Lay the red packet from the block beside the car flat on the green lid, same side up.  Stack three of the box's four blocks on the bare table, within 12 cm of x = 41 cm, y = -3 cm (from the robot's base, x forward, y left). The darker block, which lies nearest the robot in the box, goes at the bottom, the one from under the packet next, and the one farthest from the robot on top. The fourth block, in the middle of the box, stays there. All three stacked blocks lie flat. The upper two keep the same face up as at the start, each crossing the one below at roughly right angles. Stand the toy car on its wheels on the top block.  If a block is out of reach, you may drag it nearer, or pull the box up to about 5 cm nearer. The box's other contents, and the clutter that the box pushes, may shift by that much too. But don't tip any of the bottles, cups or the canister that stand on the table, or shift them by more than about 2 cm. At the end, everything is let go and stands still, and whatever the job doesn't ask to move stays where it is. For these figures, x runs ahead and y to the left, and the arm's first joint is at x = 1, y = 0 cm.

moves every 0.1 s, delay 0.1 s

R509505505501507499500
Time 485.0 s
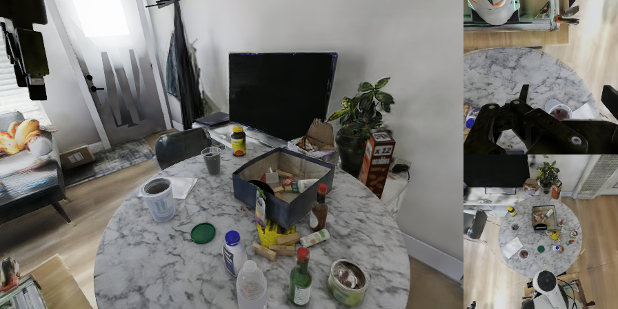C528 R410516344475596494426485566088e373465244

R518510510502515497500
R540522523504533493500
R559532532505548491500
R575540540506561488500
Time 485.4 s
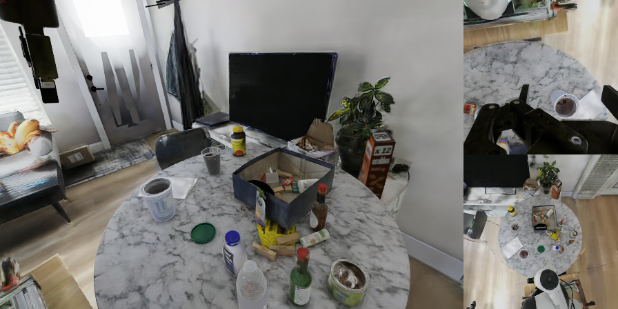C528 R417519348478598500438486577088e371464246

R584545544507569488500
R587546545507571488500
R589546545507571489500
R587546545508567491500
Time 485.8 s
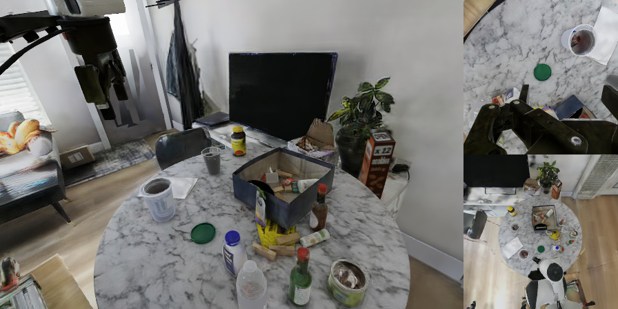C528 R442532361498599517497483598088e366462258

R585546546509563492500
R581548550510558497500
R578550554512554502500
R577551555516549509500
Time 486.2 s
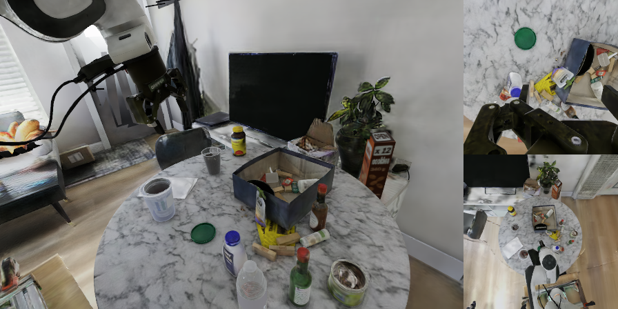C528 R466546374519596521554472579088e372458277

R579550557520546514500
R582550556523548517500
R584551555525550517500
R580553553525551517500
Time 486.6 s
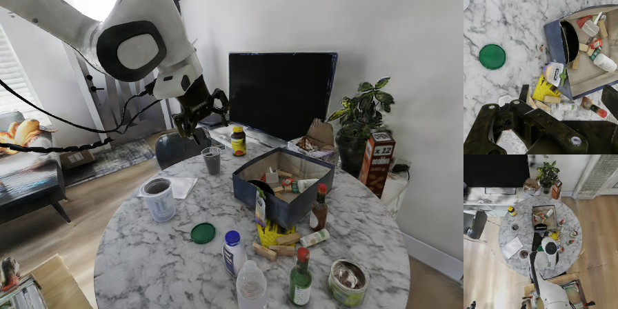C528 R487561387522593528587468538088e396455292

R558540543519538514500
R556542542519539514500
R563542538517540511500
R572546536515543509500
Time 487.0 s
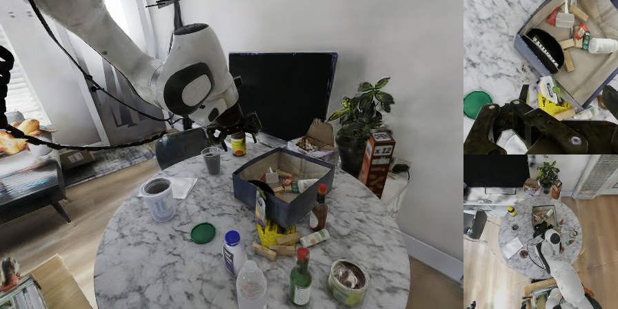C528 R505575397524590536597478492088e424460299

R570547530512536506500
R566543525509529504500e539543547
R544529510505514502500
R524515497502503501500
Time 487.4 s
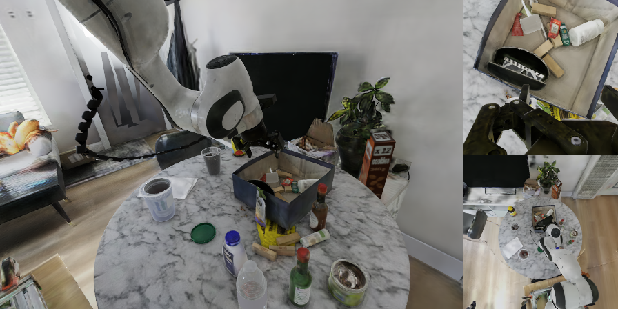C528 R523589402530589536590487457088e439470309

R510502494
R506495495e498498499
R503493498e495497500
R501493501
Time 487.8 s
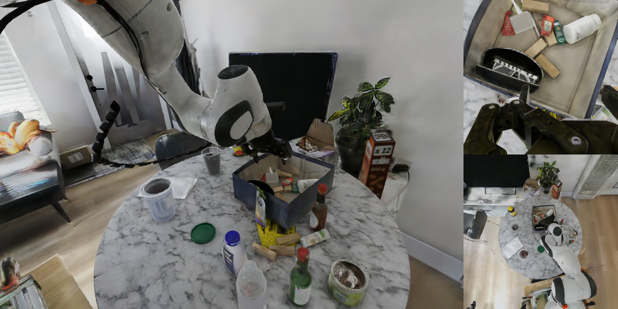C528 R527593401529589536589488456088e442474311

R500493501
R501493501
R501493500
R501494499
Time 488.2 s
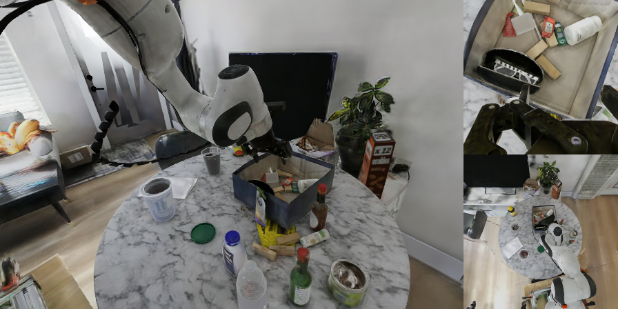C528 R527592402529588537589489456088e442473311

R500496499
R499498499
R499500498
R498501498
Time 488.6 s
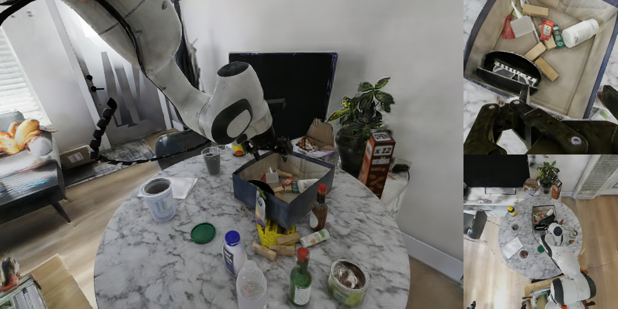C528 R528591402530588537589488457088e441473311

R498502498
R498502498
R498502498
R498501499
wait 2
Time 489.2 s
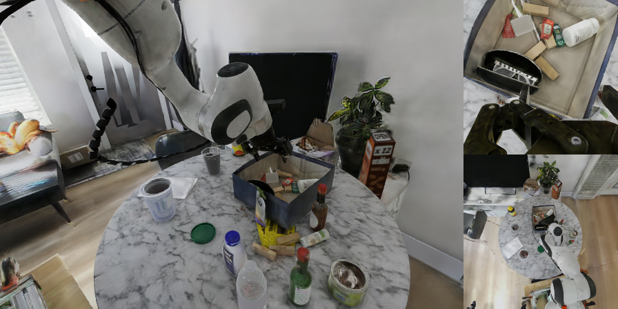C528 R527591401530588537589488457088e441473311

hold
R499510502493501506460
R499521504487501511460
R503534512478502518460
R510544522472504523467e521559556
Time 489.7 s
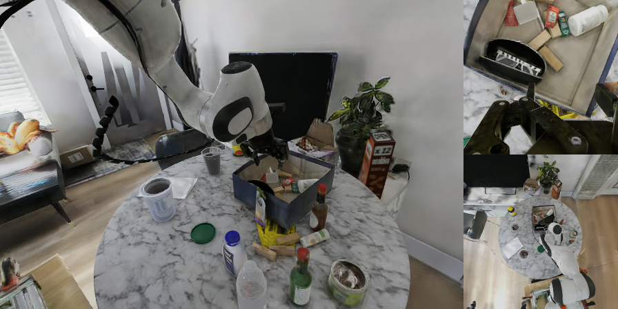C528 R525594400523593529590491458070e441474313

R515549525473503521477e526573562
R518553527476503518488
R514556524486502510500
R512556518495501503500
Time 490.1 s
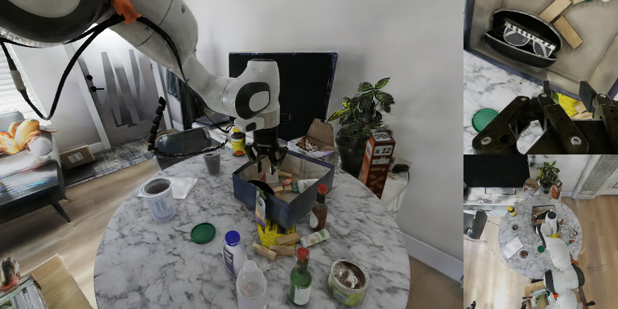C528 R523603402502600503591500459042e443484325

R508552506e505533524
R503544498e498521519
R499531494
R493522491501500497500
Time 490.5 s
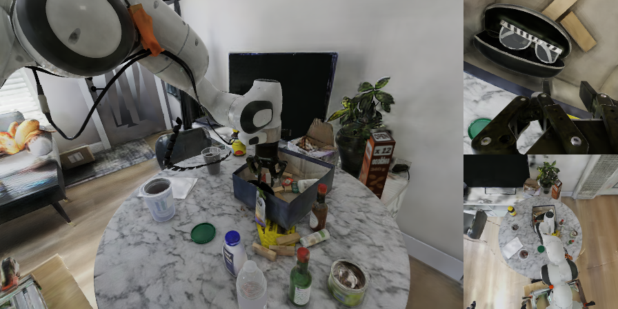C528 R522616404499600500591501458042e445494332

R487513486
R484505480e483483501
R479499476e479476498
R475496473
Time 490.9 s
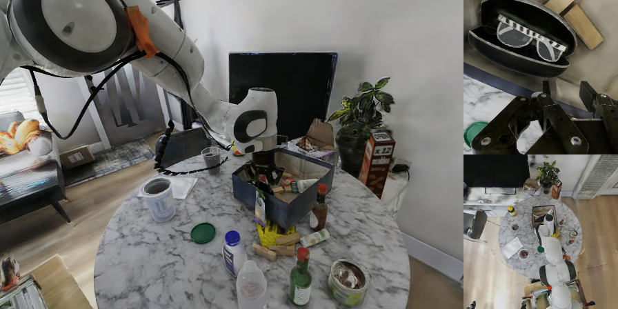C528 R520620401500600501590500457042e443493333

R474498475
R476501477
R483505484499499501500
R490508490498498501500e492500506
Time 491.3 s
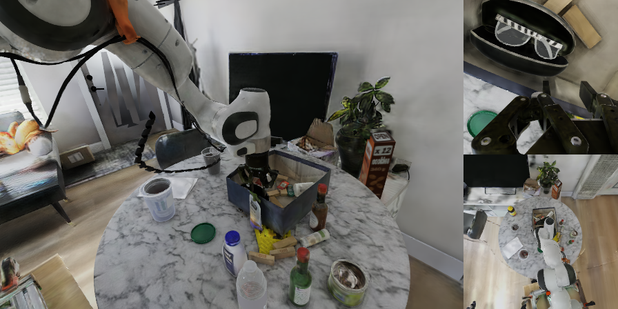C528 R514619396501600501590500457042e438487332

R495508495e493503508
R497508497
R497508497
R498509497
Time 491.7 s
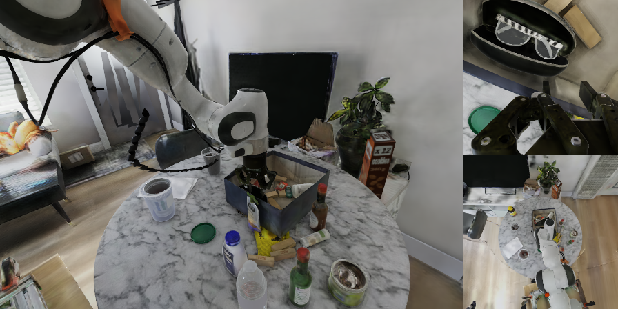C528 R513619395501600501591500457042e436486333

R499509497
R499509497
R499508498
R500506499
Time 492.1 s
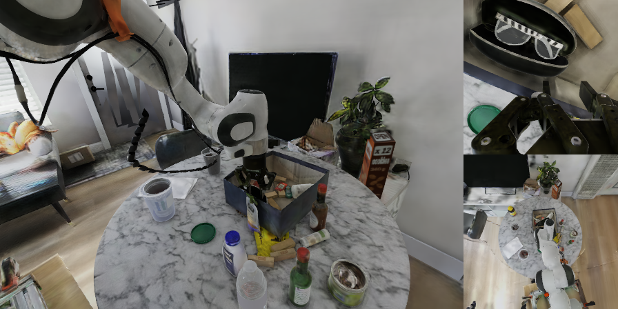C528 R512620394500600500591500458042e436486333

R501503500
R502500502
R502499502
R502498503
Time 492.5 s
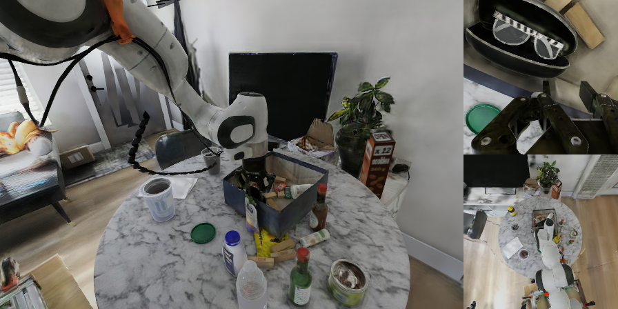C528 R512621393500600499591500459042e436487334

R502498503
R502498503
R502498503
R503498502
R503498502
R502499501
hold
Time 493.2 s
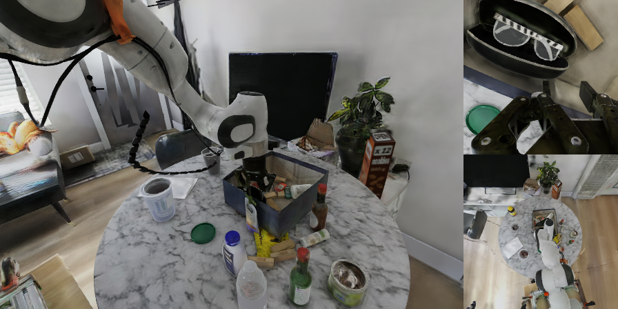C528 R512621394500600500591500459042e436487334

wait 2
R504500503
R507499505
R515501511500500501500
R521503516499499502500
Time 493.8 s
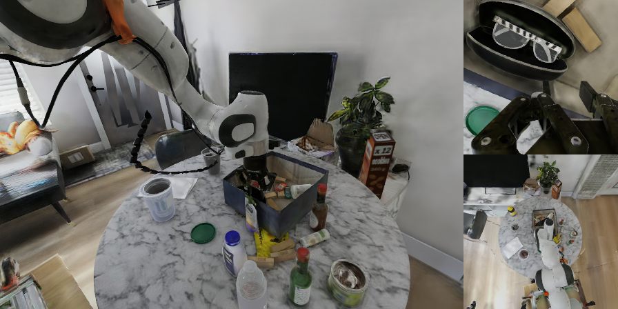C528 R513620395500600500591500459042e437488334

R525505519501486502500
R528508520502473503500e522529505
R528510518504459503500e526529500
R527510518505451503500
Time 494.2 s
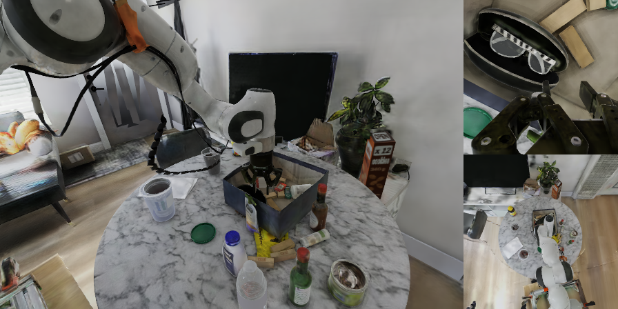C528 R519621399499600500597501474042e440493336

R523509516504455502460
R520508513503461501460
R518507511501470499461
R516506510500475498471
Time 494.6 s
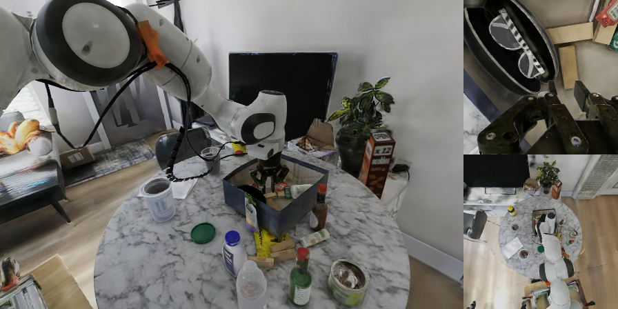C528 R525623403497600502598503517024e446500335

R515507510499483498481
R515507509498488498491
R511507504498495498500
R508507499498501498500
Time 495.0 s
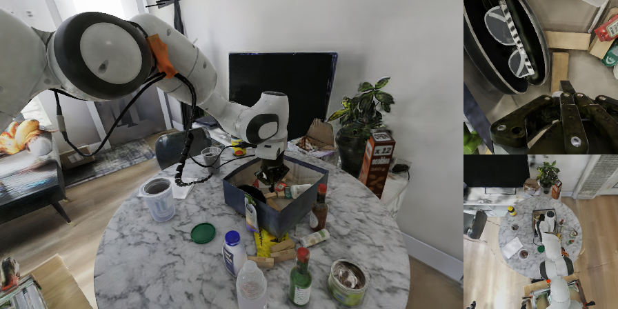C528 R528625406498600501594501534000e448504336

R505505497498502499500
R504503496499502499500
R505500497
R505500497
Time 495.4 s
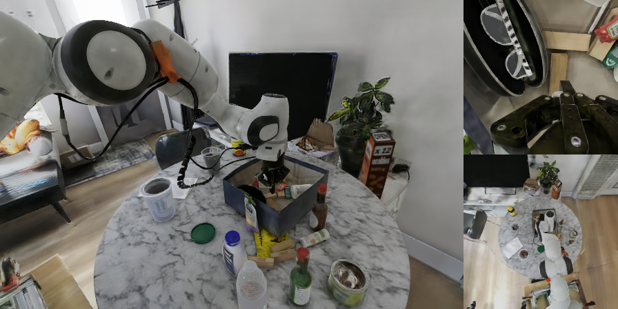C528 R528626406499600501594501535000e448506337

R505500497
R504500498
R504500498
hold
hold
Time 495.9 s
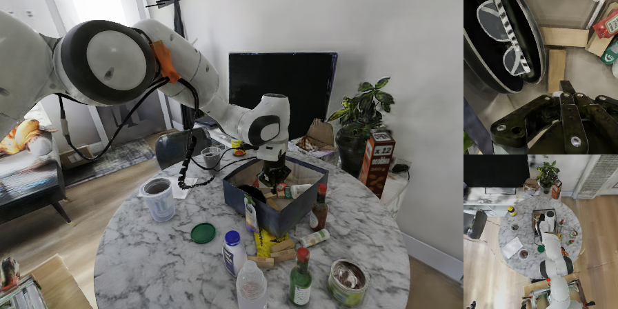C528 R529626405499600500594501534000e449506336

R499500502
R499500502
hold
hold
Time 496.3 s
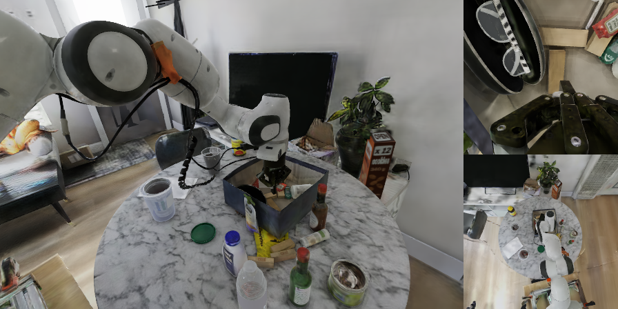C528 R529626406499600500594501533000e449506336

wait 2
R501509501
R501518501
R502524502500499499500
R503527502
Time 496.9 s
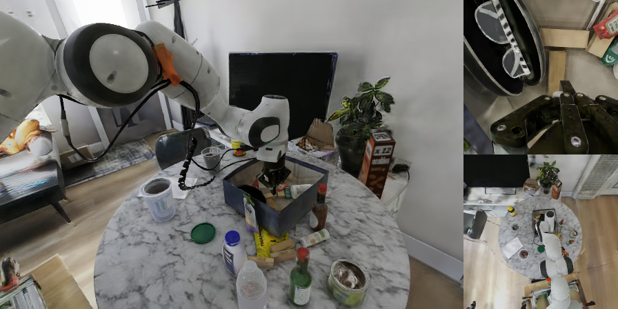C528 R529628406499600500594500533000e449507336

R503525503
R504522504
R504519504
R504517504
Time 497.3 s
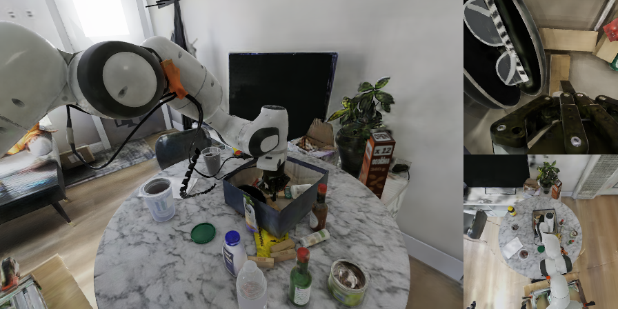C528 R529636406500600500594500533000e450512337

R502515502
R501513501
R499509499
R498505499
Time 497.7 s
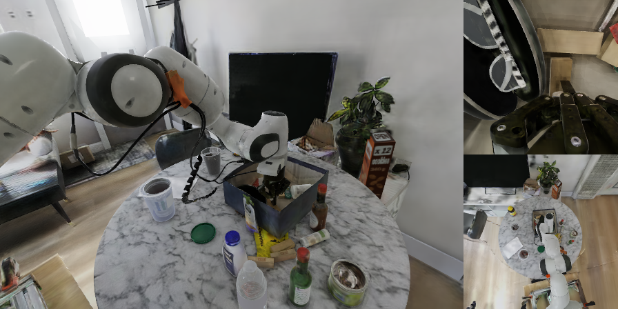C528 R530640406500600500594500534000e451515338

R498503499
R498503499
R497503499
R497503498
R497503498
R497503498
R497503498
R497503498
R497502498
R497502498
R497502498
R497502498
R497502498
R503503499
R508503499500499501500
R514504500
R519505501
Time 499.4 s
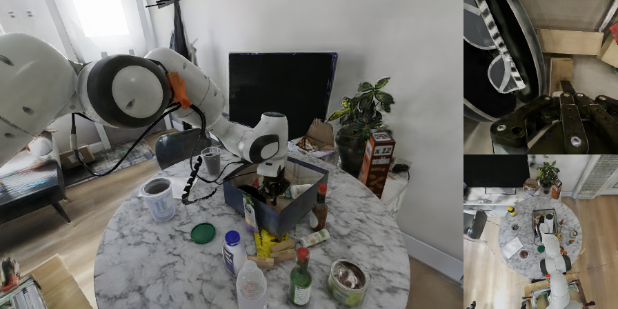C528 R530640406501600500594499533000e451516338

R522505501499498502500
R522505501499497502500
R520505500499497501500
R517504498499497501500
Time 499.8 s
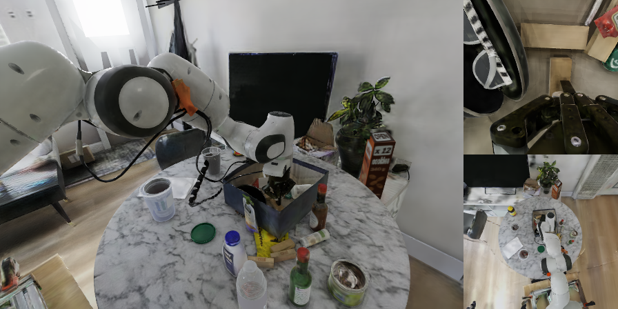C528 R535640406500600501595499533000e453519337

R510503497499497501500
R505503496499497501500
R502498496499497501500
R501494497498497501500
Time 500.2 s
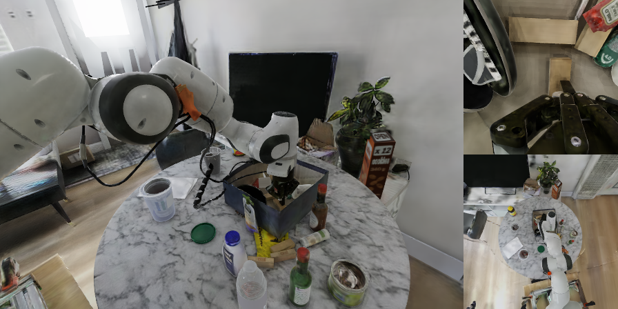C528 R538640406501600501595499532000e455521336

R498482495501497502500
R495471493503497503500
R491463492508496505540
R486458492513496506540
R488462493511498506540
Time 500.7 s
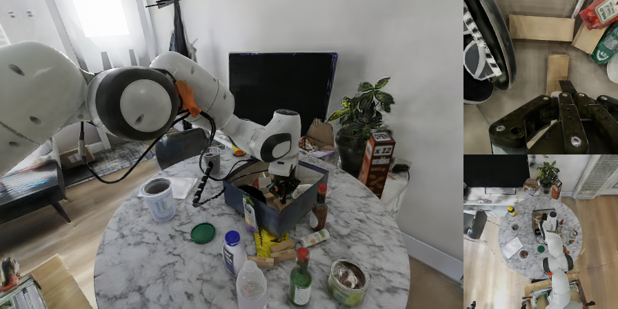C528 R538637405500600505594499533008e455518335

R491468493507500504533
R492477494503500503523
R491484498502499502513
R491489499501498502500
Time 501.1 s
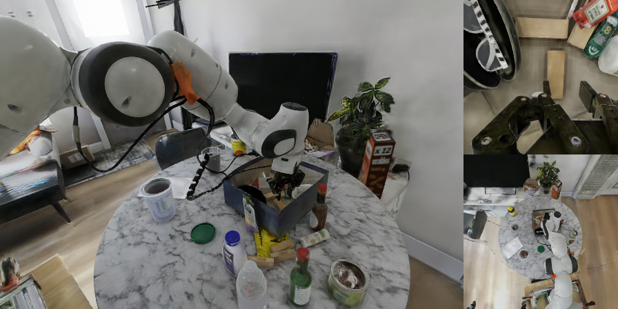C528 R538631404497599512595499532044e456511331

R492490499
R494489498
R495489498
R496489498
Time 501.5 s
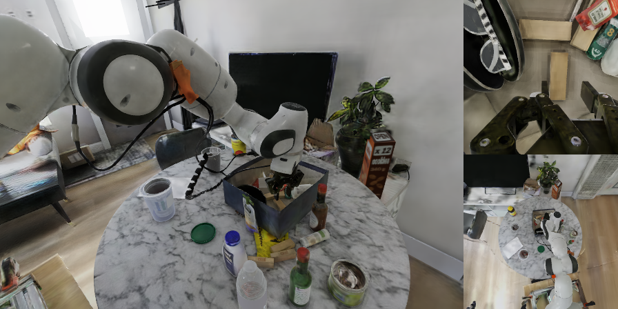C528 R537630404496599512594500533045e456510331

R496491498
R497495498
R498499498
R499501498
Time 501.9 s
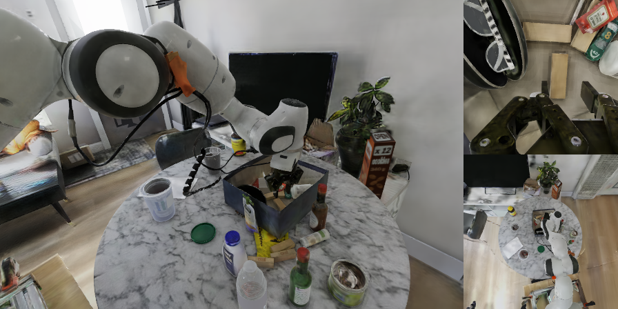C528 R536628404495599513594500534045e455507330

R500502499
hold
hold
hold
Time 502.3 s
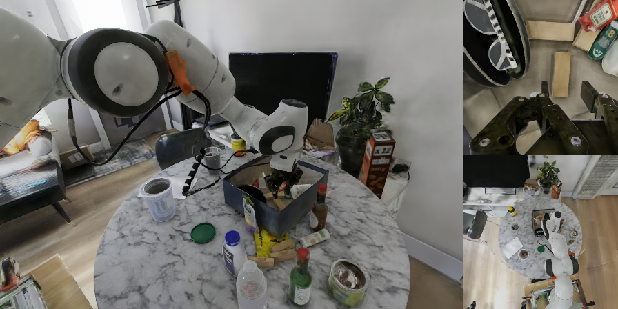C528 R536628403495599513594501534045e455507330

R501501502
R501501502
R501501502
R502501502
R502501501
R502501501
R502501501
R502501502
R501501502
R501501501
R503511503496501498495
R506520504492502497495
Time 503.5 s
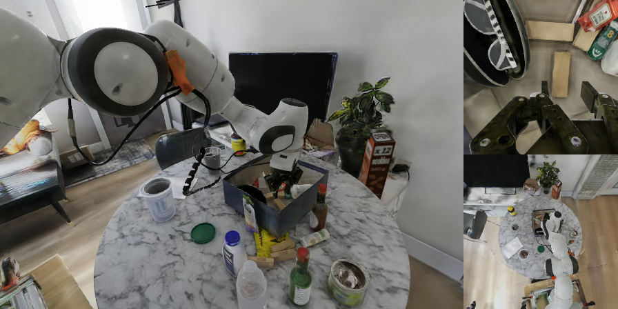C528 R536628403495599512594501534045e455508331

R508527506489503495500
R509531508488503494500
R509529508490502495500
R508525506494501496500
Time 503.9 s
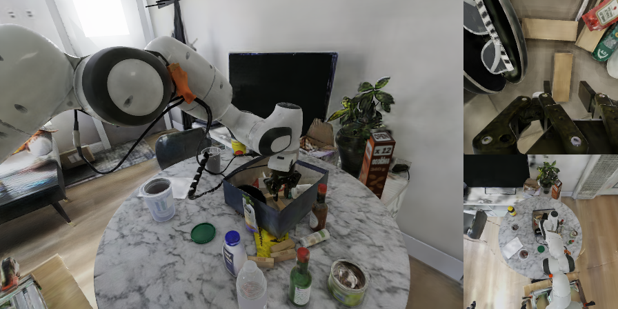C528 R536634405497600504594501534040e454514335

R509521503497501497500
R509518499498501497500
R507515497498502498500
R505513496
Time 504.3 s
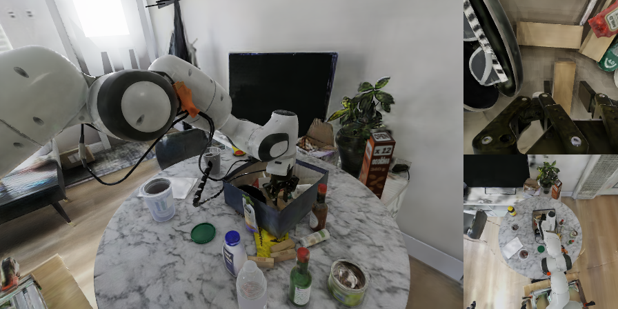C528 R536640406499600501594501534040e454521337

R503510496
R503507495
R504504496
R504502497
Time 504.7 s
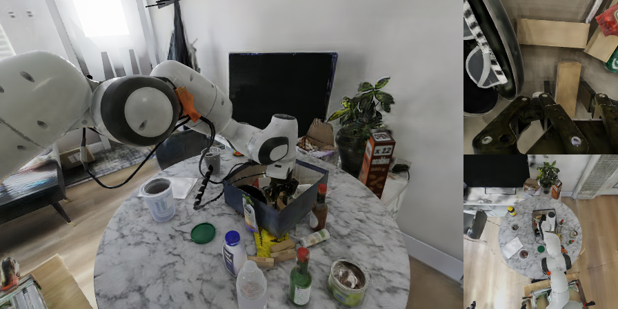C528 R535643406498600500594502534040e454523337

R504502497
R504502497
R504502498
R502502498
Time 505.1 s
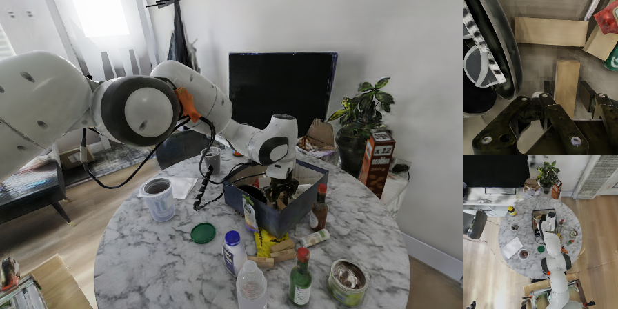C528 R536643405499600500594501533040e454523337

R500502498
R499501499
hold
hold
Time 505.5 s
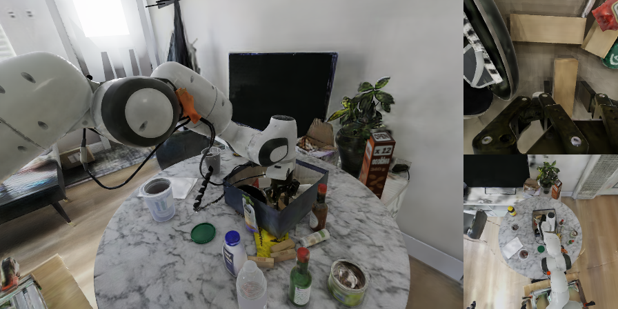C528 R537643405501600499595499533040e454523337

hold
hold
hold
R499498500
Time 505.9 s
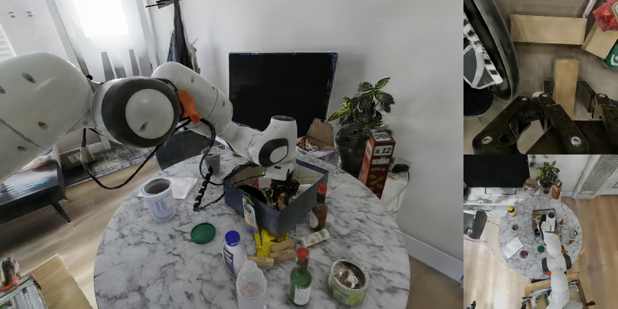C528 R537644405500600500595500532040e454523337

R499498499
R499498499
R499498499500499501460
R499498499500499501460
R499498499500499501463
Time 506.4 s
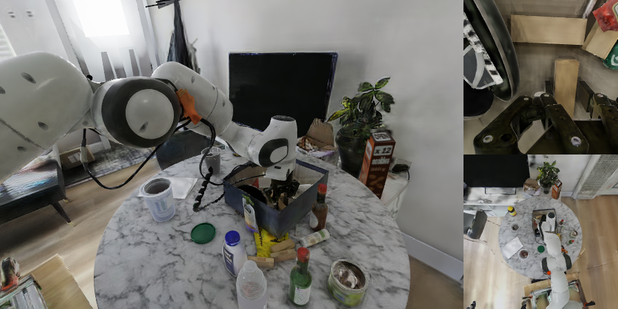C528 R537644405500600500595500532032e454523337

R499498499500499501473
R499499499499499501475
R499499499499499501475
R499499499499499501475
hold
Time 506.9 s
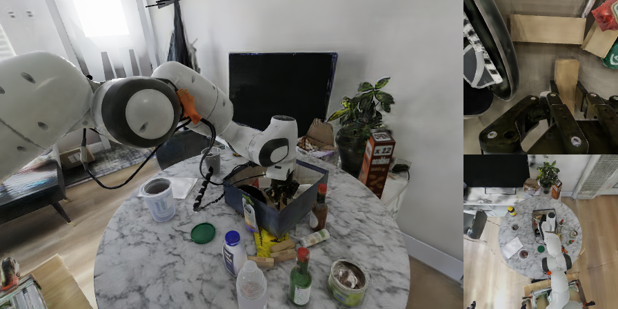C528 R537643405500600500595500532025e454523337

hold
hold
hold
R500495500
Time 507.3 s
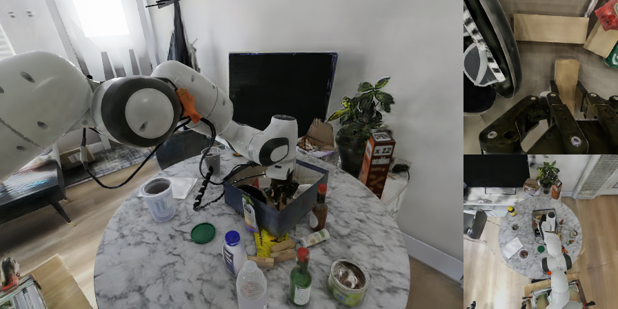C528 R536643405499600499594501533025e454523337

R499491500
R495480496
R491472492
R476454480499499501490
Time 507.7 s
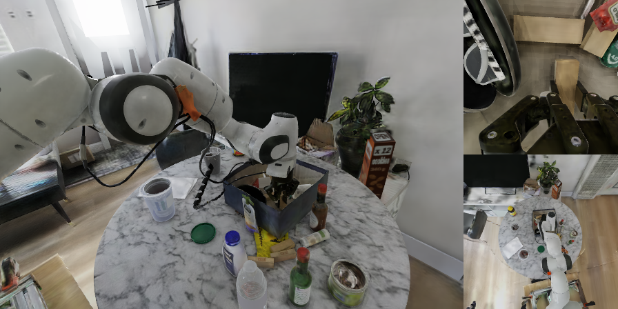C528 R537640405500600500594500533025e454520336

R463439471498498502490
R445426458499495501490
R445436459500496500490
R430431447501494498490
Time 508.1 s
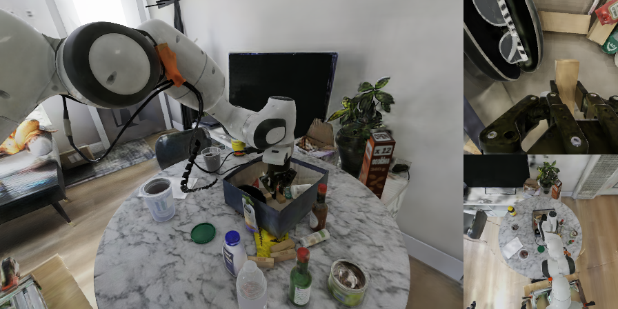C528 R531624400498600500593502536025e450503333

R440454452501495498490
R439455451503494495490
R439454452505494493490
R437460454506493492490
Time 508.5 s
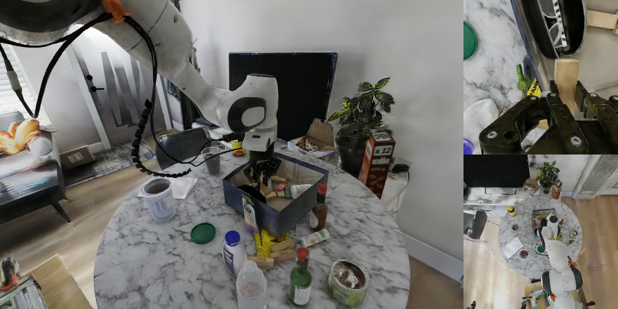C528 R515608389499600501591501542025e438480324

R434464455506492492490
R432478455505491493490
R432491456505491494490
R433506457504491495490
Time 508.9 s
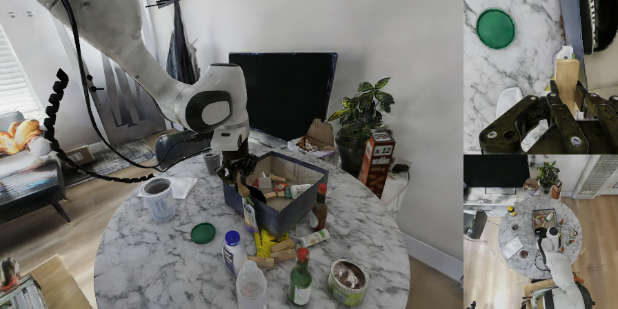C528 R497600378504600505586495551025e425465311

R435517460504492495490
R438529463503492496490
R441537466502492497490
R447547470501493498490
